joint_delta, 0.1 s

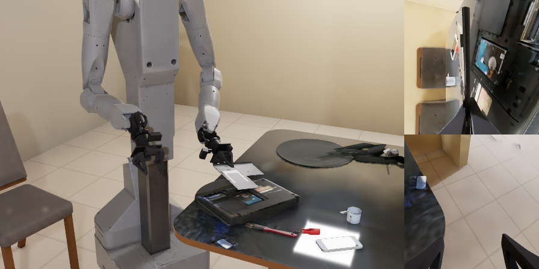R joints 5 -8 1 97 0 -39 -1, 602 -276 223, 80 -7 -60, 1 -99 13, 60. L joints -5 21 -37 -85 -48 30 -12, 524 112 124, 93 -2 -35, -35 -20 -92, 3. Torso joints -65. Base. Camera 1964 -911 907, -80 49 -34, 52 85 0

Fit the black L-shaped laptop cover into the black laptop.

R507502513495507551495499 L491496530474549474504497 B500500500
